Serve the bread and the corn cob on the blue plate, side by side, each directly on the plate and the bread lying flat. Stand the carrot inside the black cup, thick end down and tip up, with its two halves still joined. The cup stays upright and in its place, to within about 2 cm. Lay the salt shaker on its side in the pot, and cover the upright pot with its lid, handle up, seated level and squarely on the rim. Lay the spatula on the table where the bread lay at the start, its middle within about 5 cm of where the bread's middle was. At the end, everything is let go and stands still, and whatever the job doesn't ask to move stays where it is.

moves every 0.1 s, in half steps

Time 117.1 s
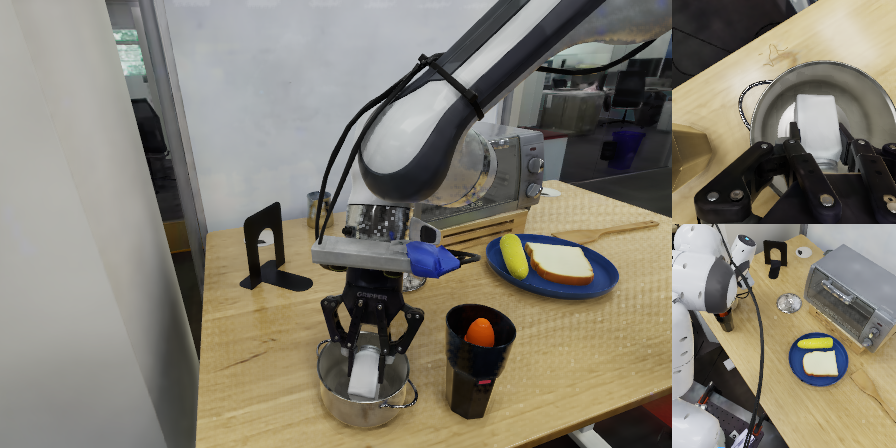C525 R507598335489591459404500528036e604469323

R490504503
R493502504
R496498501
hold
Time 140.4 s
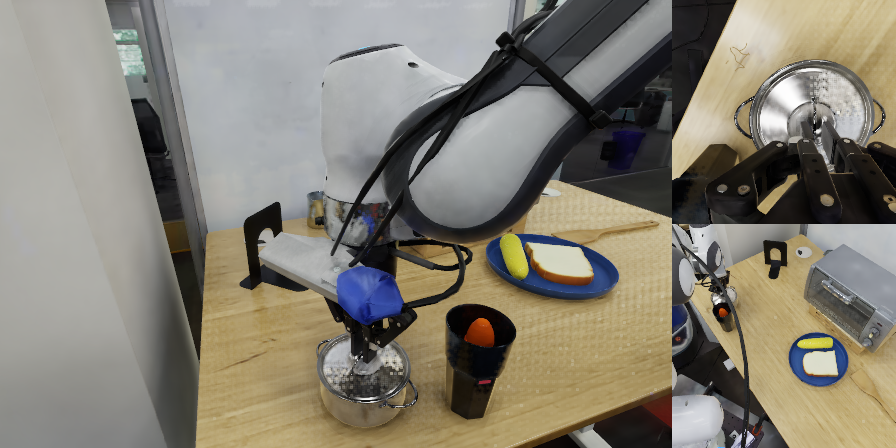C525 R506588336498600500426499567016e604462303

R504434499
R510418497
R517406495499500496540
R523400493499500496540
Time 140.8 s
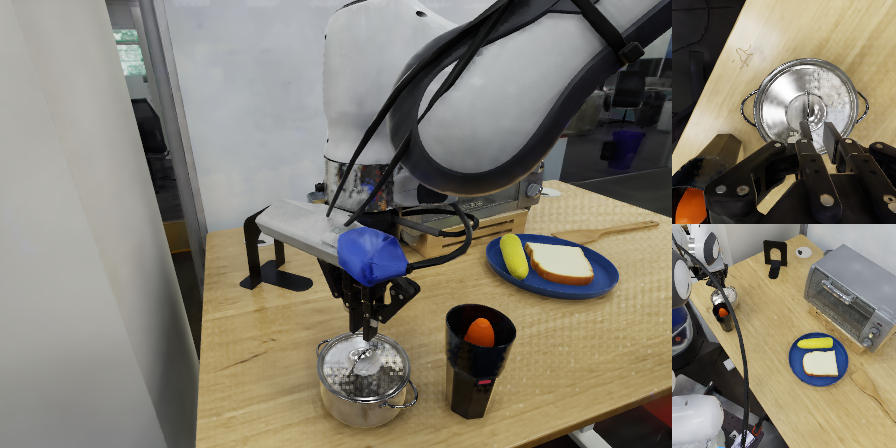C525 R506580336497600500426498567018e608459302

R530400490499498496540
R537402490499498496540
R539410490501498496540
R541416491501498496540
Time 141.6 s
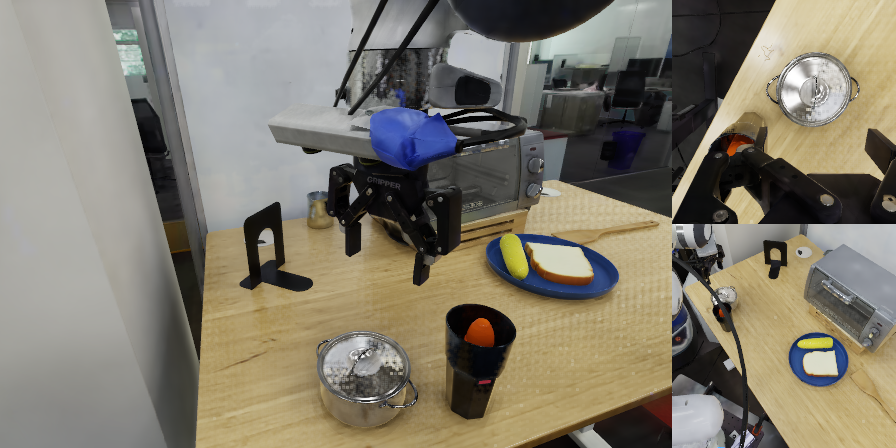C525 R512557334497600499426499567088e622451300

R513496502503500495500
R511498503503500495500
R511496503503500495500
R509496503503500495500
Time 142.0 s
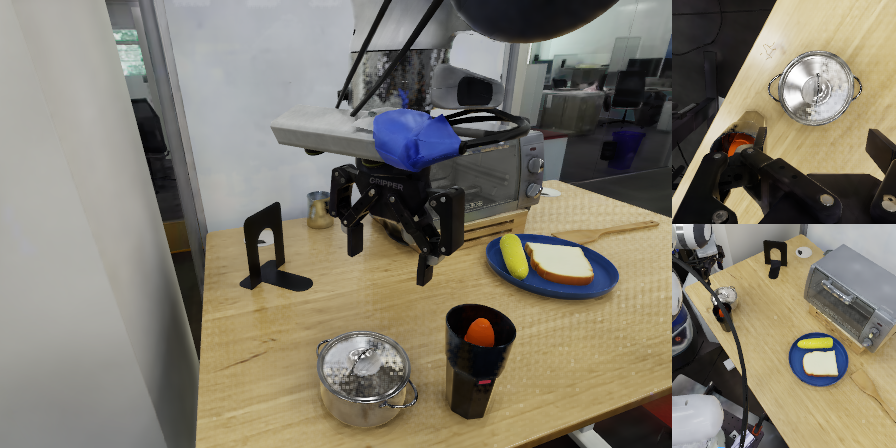C525 R513558334498600499426499567088e622451299

R509496503
R505494503
R503496501
hold
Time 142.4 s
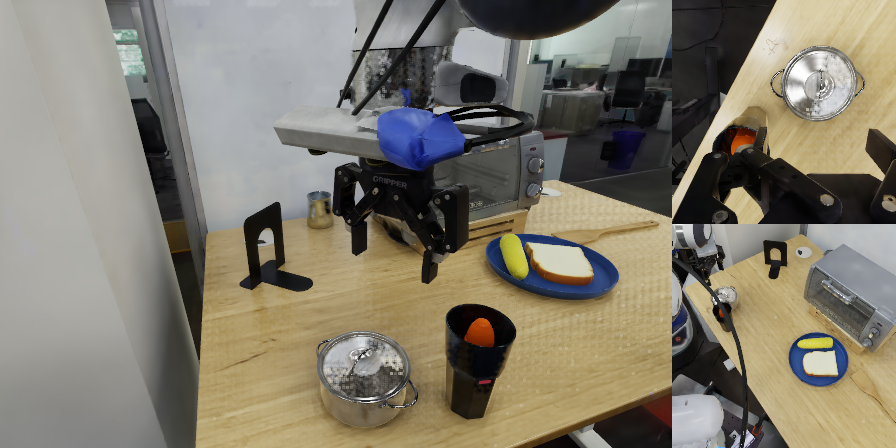C525 R514557334499600500426500567088e623451299

hold
hold
hold
hold
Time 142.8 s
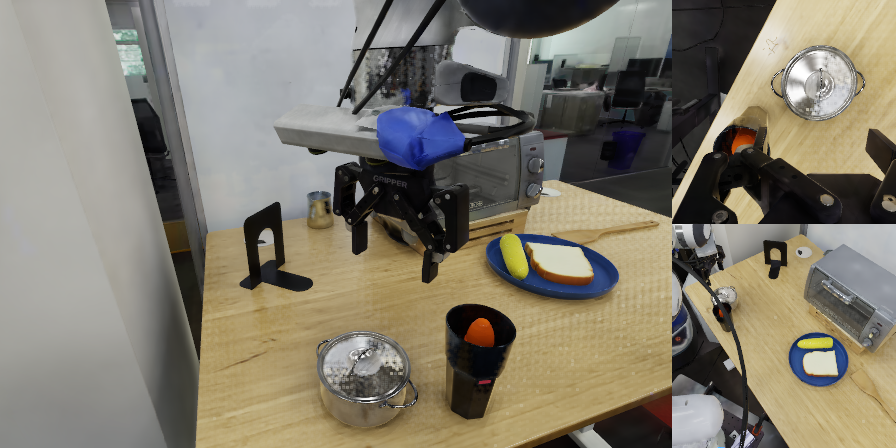C525 R514557334499600500426500567088e623451299

hold
hold
hold
hold
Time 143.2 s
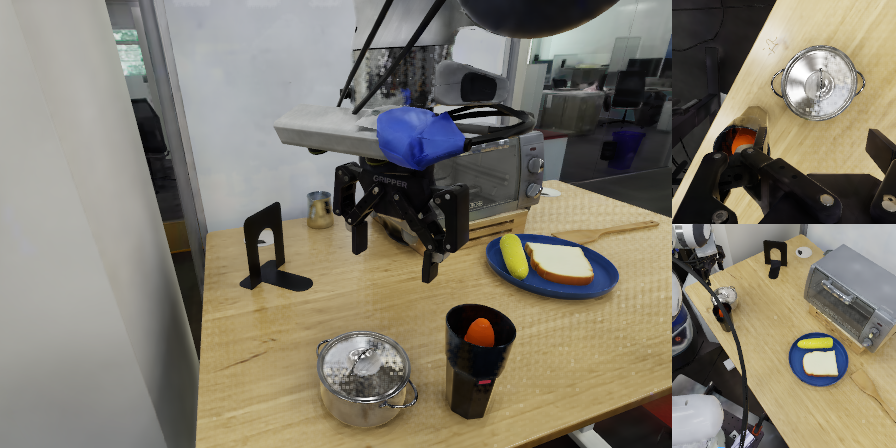C525 R514557334499600500426500567088e623451299

hold
hold
hold
hold
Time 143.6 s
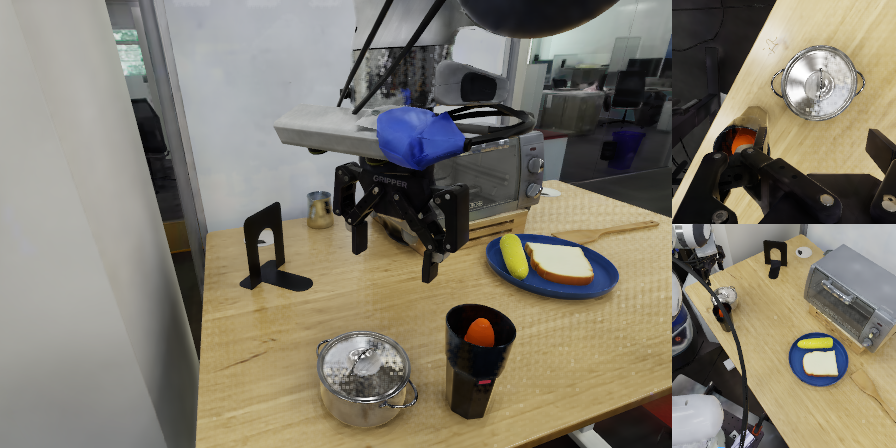C525 R514557334499600500426500567088e623451299

hold
hold
hold
hold
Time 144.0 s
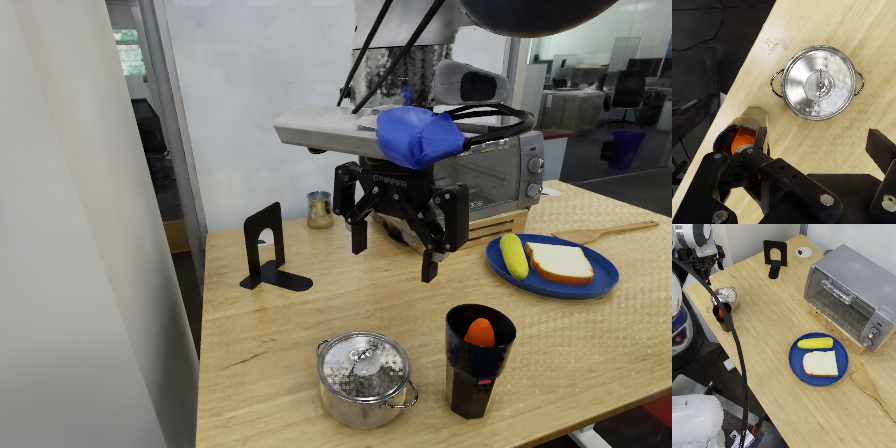C525 R514557334499600500426499567088e623451299

done
